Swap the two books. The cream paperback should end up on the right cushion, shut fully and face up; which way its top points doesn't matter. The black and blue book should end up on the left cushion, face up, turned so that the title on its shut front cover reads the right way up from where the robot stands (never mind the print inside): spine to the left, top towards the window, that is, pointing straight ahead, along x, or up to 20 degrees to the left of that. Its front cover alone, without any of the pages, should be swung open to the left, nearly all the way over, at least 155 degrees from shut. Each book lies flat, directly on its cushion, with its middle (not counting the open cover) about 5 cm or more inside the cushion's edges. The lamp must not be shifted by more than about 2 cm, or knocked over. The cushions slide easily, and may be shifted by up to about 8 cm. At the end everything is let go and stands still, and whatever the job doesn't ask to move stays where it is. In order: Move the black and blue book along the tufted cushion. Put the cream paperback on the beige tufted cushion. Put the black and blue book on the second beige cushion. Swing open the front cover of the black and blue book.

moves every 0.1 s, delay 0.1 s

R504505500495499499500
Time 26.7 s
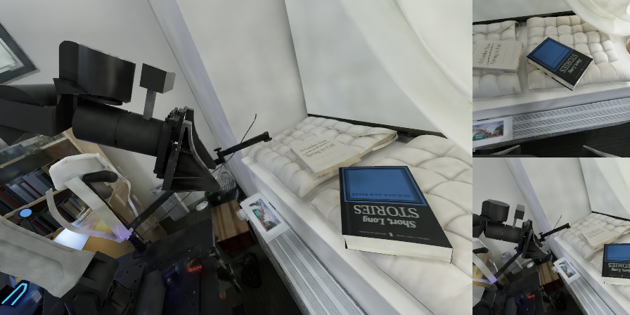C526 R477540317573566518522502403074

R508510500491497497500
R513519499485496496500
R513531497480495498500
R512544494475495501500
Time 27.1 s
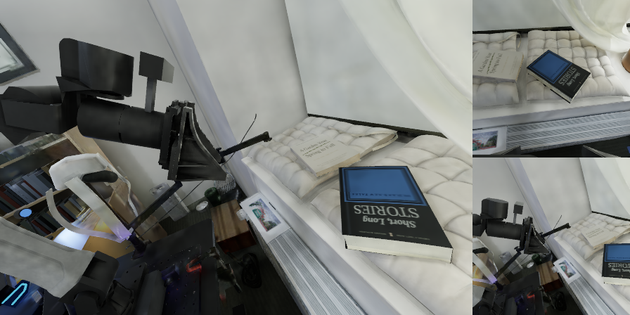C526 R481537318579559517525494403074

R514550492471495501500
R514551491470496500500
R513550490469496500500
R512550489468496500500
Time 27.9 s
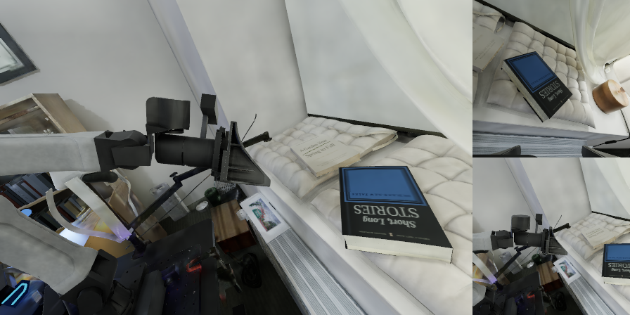C526 R497553320589546500528446421074

R508550490466495502500
R507549490466495503500
R506549490467496503500
R506548490467496503500
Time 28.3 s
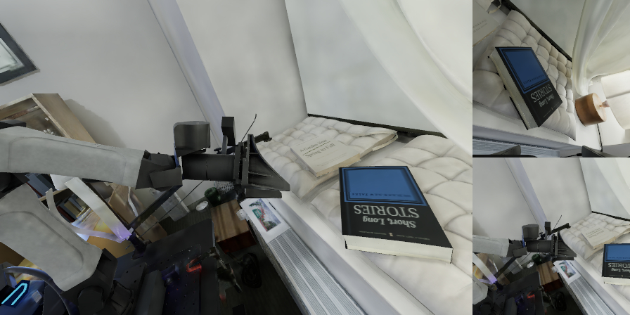C526 R504562319593536493525424440074

R505548491467495503500
R505548491467495503500
R504548492467495504500
R505549493467495504500
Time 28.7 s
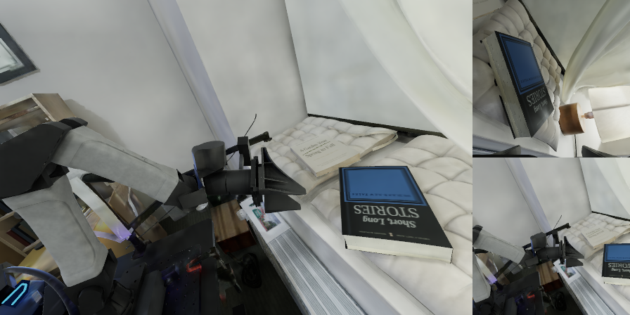C526 R511570319596525489519410461074

R505548493467496504500
R506548492471497503500
R506542492477498502500
R508533494482499501500
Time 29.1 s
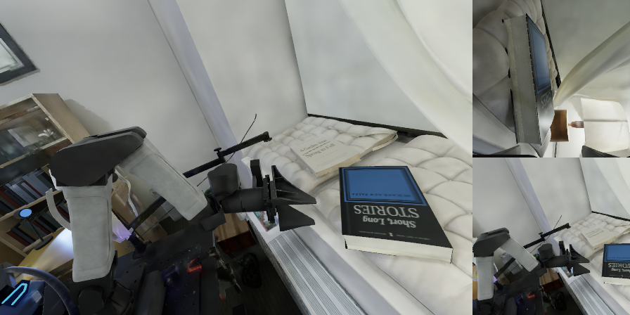C526 R514581319598517489515402486074

R506523494487500501500
R505520496491500501500
R504520496494500501500
R503522495495500501500
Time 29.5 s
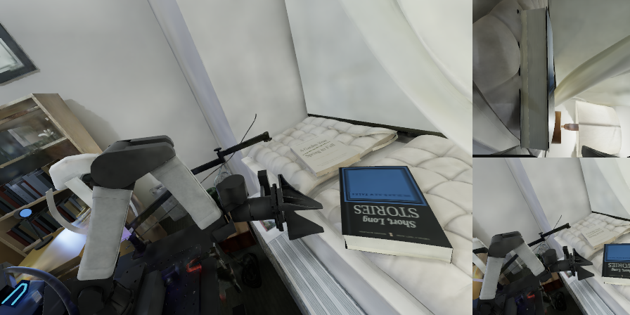C526 R517585319599511488511401496074

R502523495495500501500
R502524495495500502500
R502523496496500502500
R502522496496500502500
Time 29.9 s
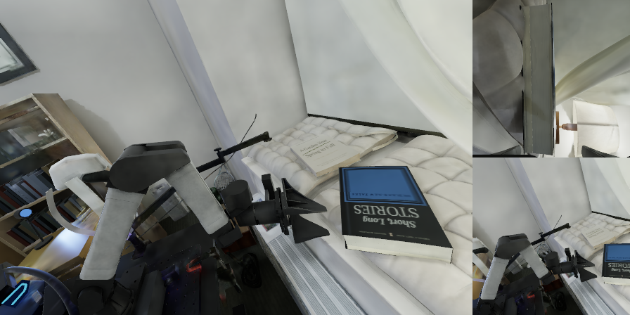C526 R519588318599507487507400497074

R500519497497499502500
R499518497497499503500
R498516497497499504500
R498515497497500504500
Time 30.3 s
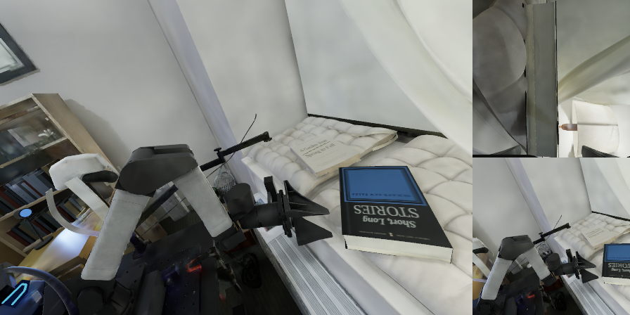C526 R520589318599505487505400498074

R497515498497500504500
R497515497497500504500
R497514498498500504500
R498509498
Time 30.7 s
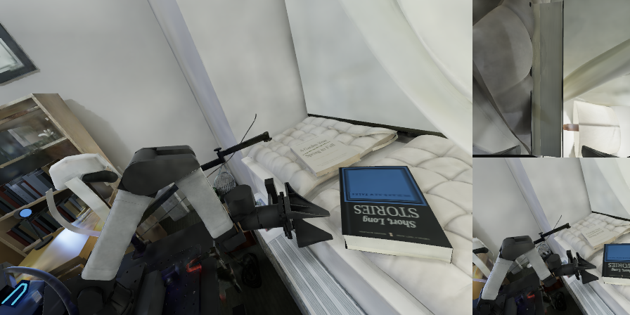C526 R520591318599507487507400499074

R499505499
R499504499
R499503500
R499502500
R499502500
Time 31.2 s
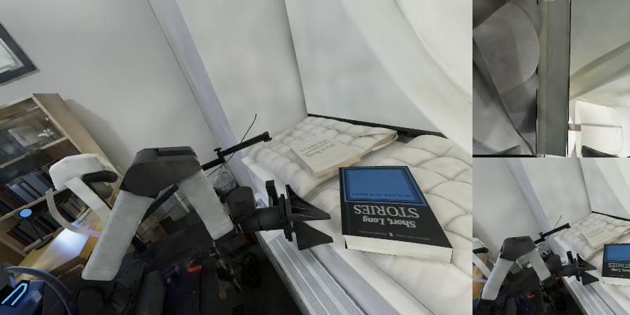C526 R520592317599508486508400500074

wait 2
R504501499
R510501498500500499500
R518499497
R524497497
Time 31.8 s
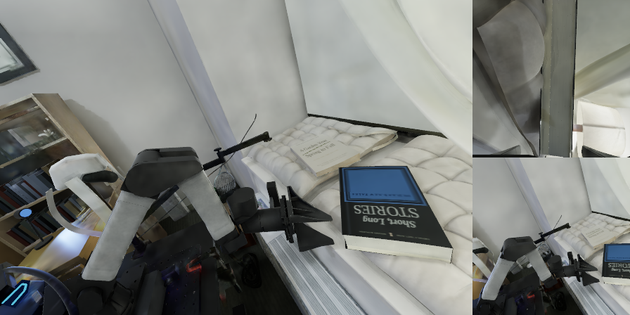C526 R521594317599509486510400500074

R524494498500499497500
R522493499500499496500
R517494500
R515494500
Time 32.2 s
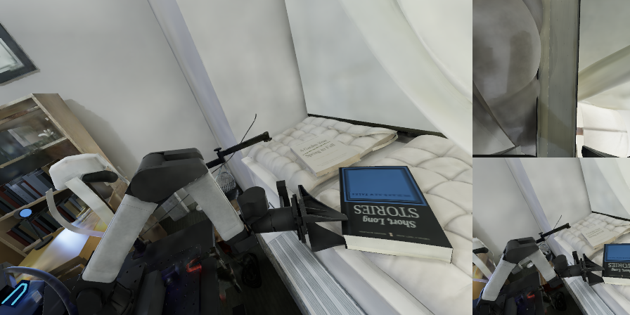C526 R527594315599508486508400500074

R510494501
R507494501
R505495501500500499460
R504496501500500499460
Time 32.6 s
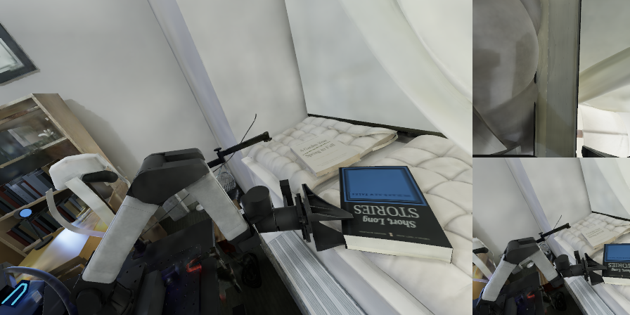C526 R529594315599508487508400501067

R504494501501500498460
R502499501501499500460
R502499501501500500460
R502499501501500499460
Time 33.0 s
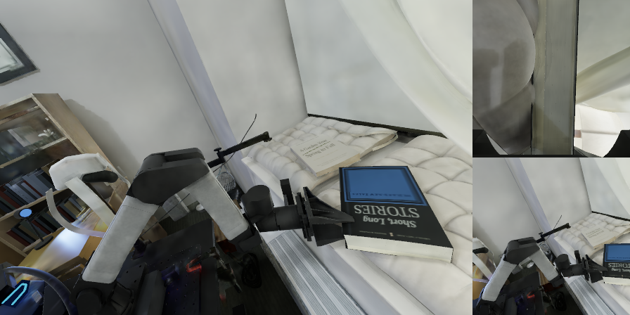C526 R530593315599507486507400502044

R502490501
R502483501501500498490
R501471501500500497490
R501459501500499495490
R501461500500499495490
R500464501500500494490
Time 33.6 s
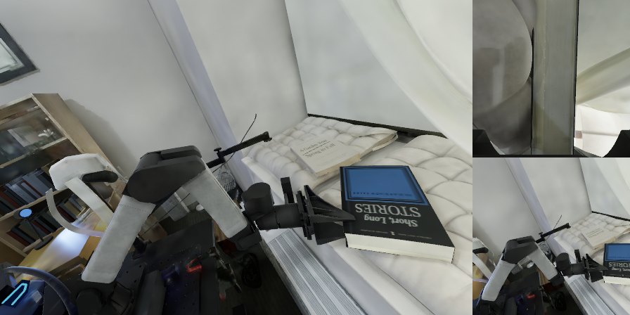C526 R530592315599509487509400501043

R500465501500500493490
R500466501500500493490
R500466501500500493490
R500466501500500493490
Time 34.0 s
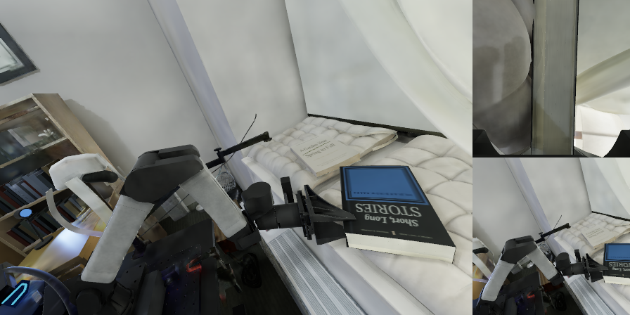C526 R530592315599510487510401501043

R501467501500500493490
R502469502501500493490
R503473502502501493490
R503479501502501494490
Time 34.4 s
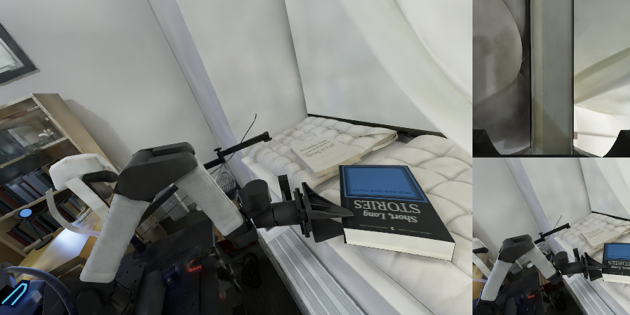C526 R530588315599509488509400503043

R502484499502501495490
R502486499502501495490
R502488500502501496490
R502492500502501497490
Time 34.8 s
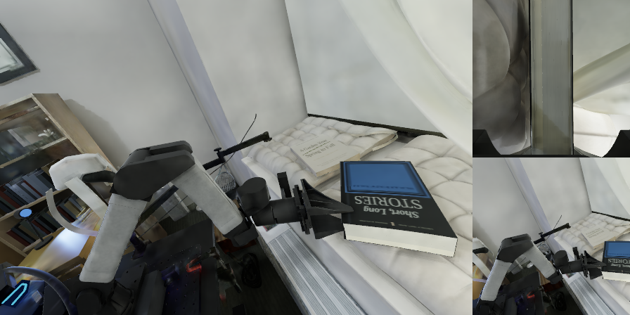C526 R530585315599506488506400503043

R501496499
R501499499
hold
hold
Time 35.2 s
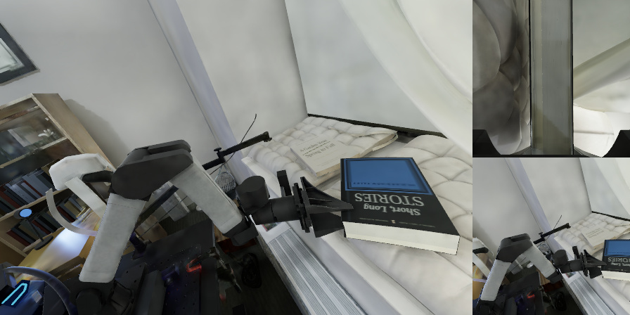C526 R530584315599505487505400503043

hold
hold
hold
hold
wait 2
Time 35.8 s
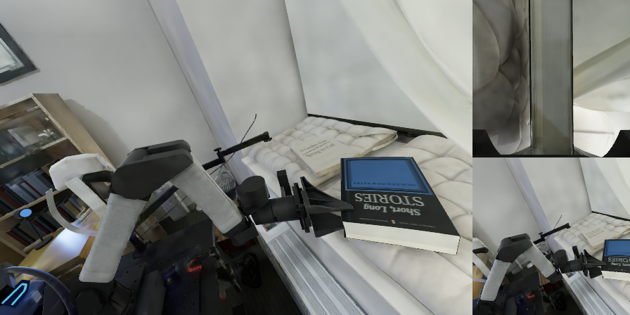C526 R530584315599504487505400502043

hold
hold
hold
hold
hold
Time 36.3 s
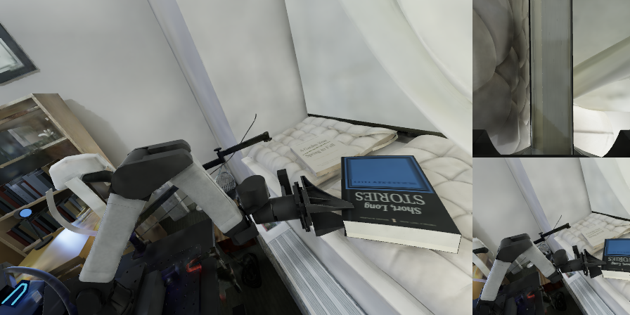C526 R531583315599504487504400502043

hold
R502502493500496501490
R505502485500493501490
R508502475500487501490
R508503466499483501490
R507506463499480502490
R506508466499477503490
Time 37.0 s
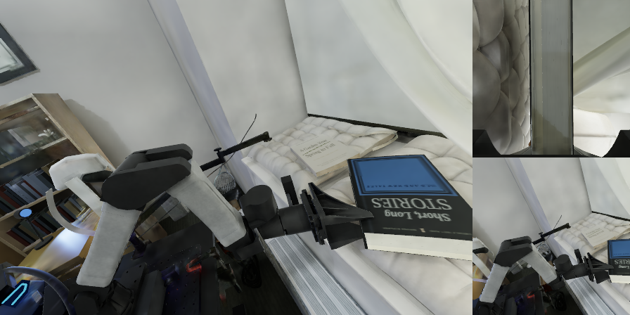C526 R535582305600502495502400501043

R503507483499478503490
R503507490499476503490
R505507490499474503490
R504507497500476503490
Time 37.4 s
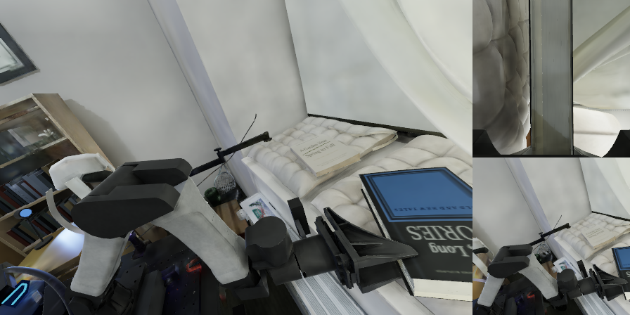C526 R537583290600502509502400501043

R507505489500476502490
R509504482500476501490
R508505486500479501490
R506513483500478502490
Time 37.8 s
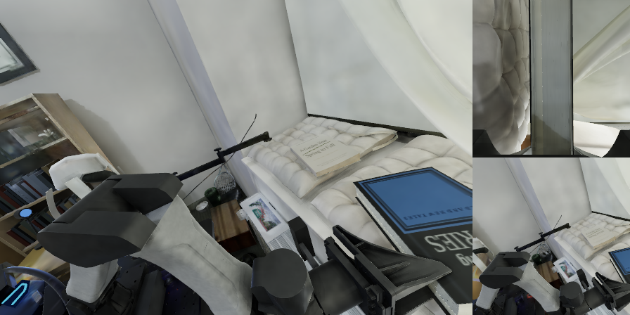C526 R541580282596501528501400501043

R505525481500476505490
R503532491501478507490
R500534488501478508490
R502531483502477507490
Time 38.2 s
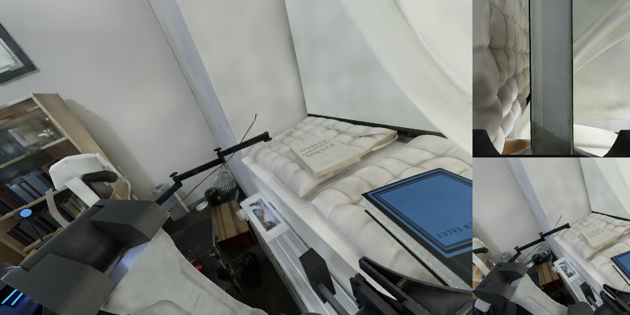C526 R544577271591499542498400503043

R501528490502480506490
R499526487501480505490
R501529483502479507490
R499531491502483507490
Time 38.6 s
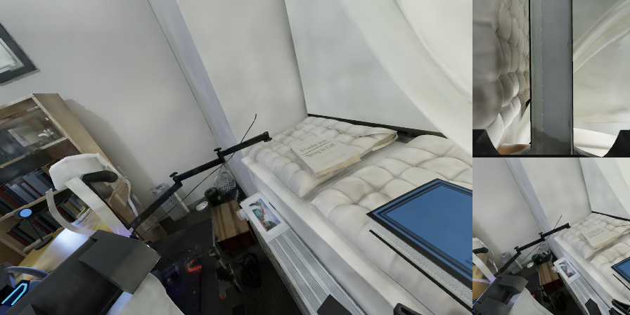C526 R547576263582500557498400503043

R496536490502484506490
R496539491503485507490
R497541494503487507490
R494546499503490508490
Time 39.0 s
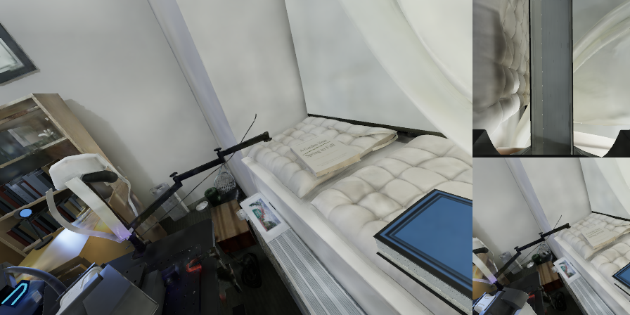C526 R549576256574500568496400504043

R494548503504493508490
R494548505503495507490
R494548505503496507490
R494543504503497507490
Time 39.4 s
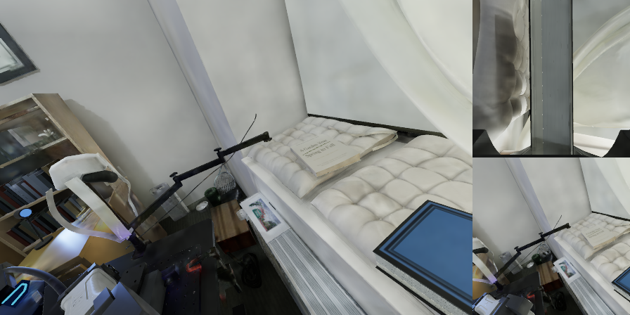C526 R549581255570501571497400504043

R495541503503498507490
R495540502503498507490
R495542502503499507490
R494544503503499508490
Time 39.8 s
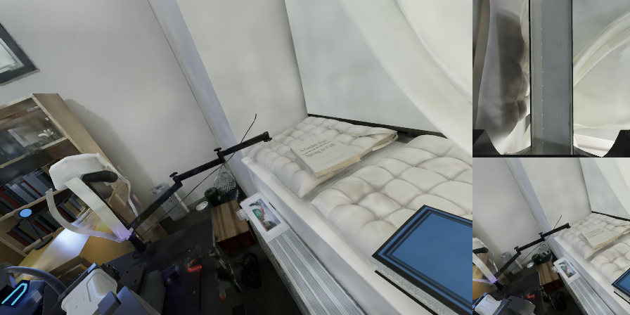C526 R550583255569501572497400505043

R494543503504499508490
R494540503503499507490
R494538503503499507490
R494535503503499507490
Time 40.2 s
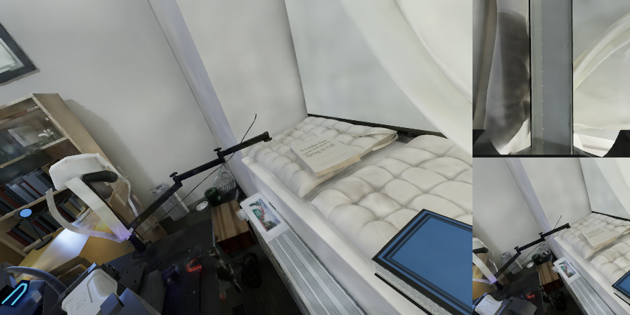C526 R549585255569502572498400505043

R494534503504499507490
R494534503504499507490
R495531502504499506490
R495523502503499505490
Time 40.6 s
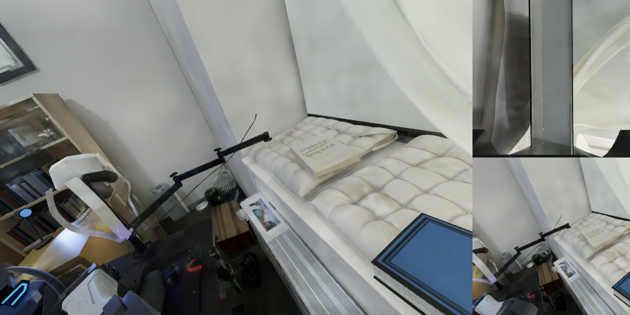C526 R549589256569503572501400504043

R497511501502499502490
R497507501
R497507501
R497507501
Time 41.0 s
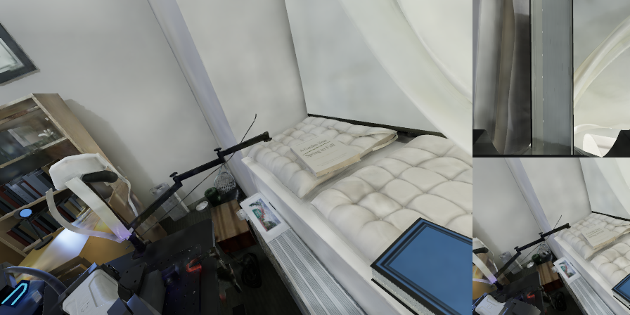C526 R549592256569503572502400503042

R498506501
R498506501
R498506501
R498505501
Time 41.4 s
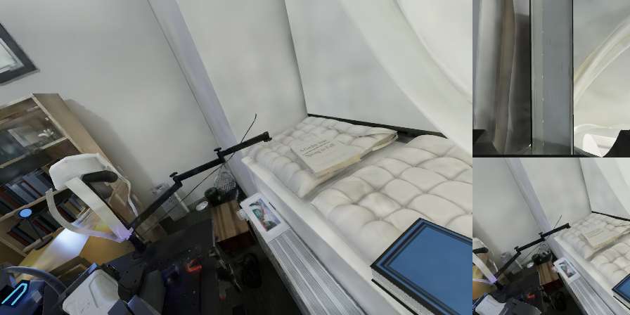C526 R549592256569503572502400502042

R498505501
R498505502
R498505502
R499505502
R499504502
R499504502
R499504502
R499504502
R499504502
R499504501
R499504501
R499504501
R499503501
R499504501
R499503501
R499503501
R499503501
R499503501500499501532
R499503501500499501532
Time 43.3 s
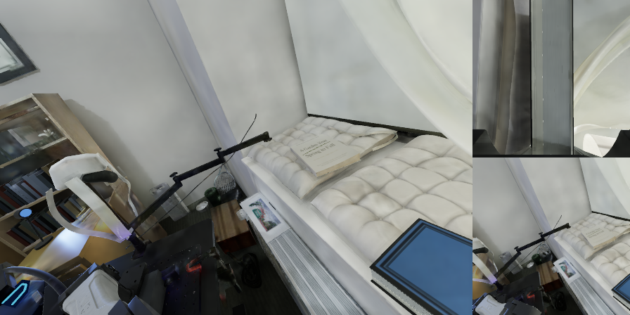C526 R548592256569503572502400502043

R499503501500500501531
R502498498498502499510
R503497496498503499500
R504496496498503498500
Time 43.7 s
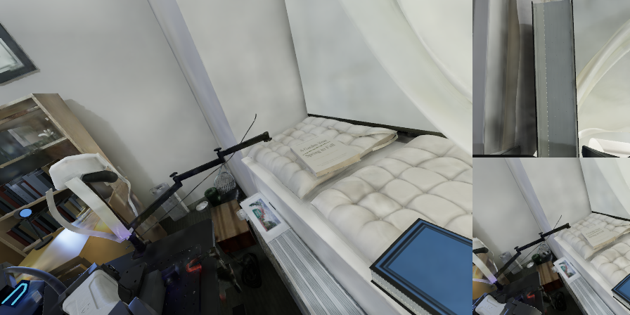C526 R547594257566504575505400500075

R504494496498503498500
R503495496499503498500
R496495494499504499500
R489496492499505500500
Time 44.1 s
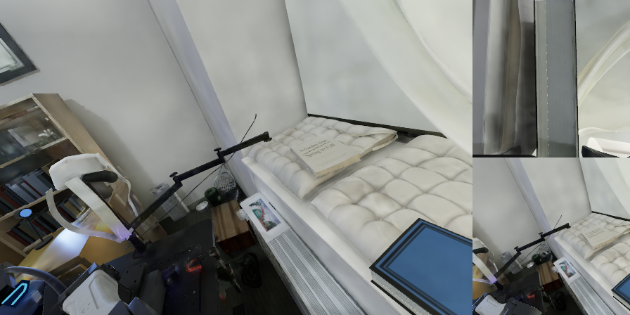C526 R547594256567504574503400502074

R477492486499507501500
R468482480499509501500
R469470480499508500500
R475455484499507499500
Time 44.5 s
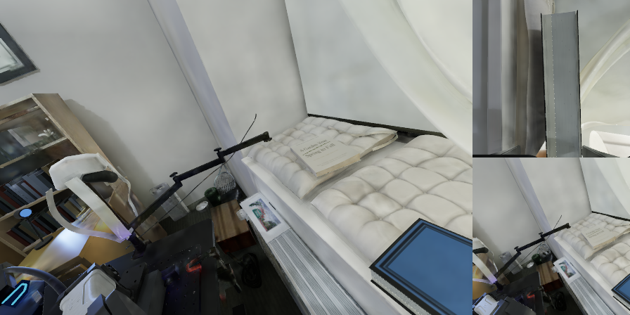C526 R539597254572506569508400500074

R484432496500505498500
R488415504500504498500
R495430504500503498500
R498444516505505502500
